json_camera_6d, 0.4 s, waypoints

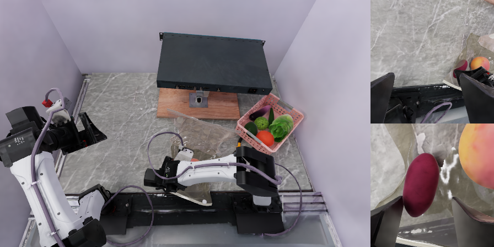R -53 225 817, 1 -1 100, 93 38 0, 66. L -315 55 654, 24 -18 95, 90 -32 -29, 88. Camera 855, 2 -52 -86
{"right": {"position": [-0.053, 0.225, 0.817], "rotation": [0.378, -0.926, -0.007, 0.926, 0.378, -0.003], "gripper": 0.066}, "left": {"position": [-0.315, 0.055, 0.654], "rotation": [-0.353, -0.932, -0.083, 0.904, -0.318, -0.286], "gripper": 0.088}}

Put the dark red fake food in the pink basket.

{"right": {"position": [-0.058, 0.227, 0.828], "rotation": [0.371, -0.929, 0.001, 0.929, 0.371, -0.005], "gripper": 0.025}, "left": {"position": [-0.314, 0.055, 0.653], "rotation": [-0.354, -0.932, -0.076, 0.902, -0.319, -0.290], "gripper": 0.088}}
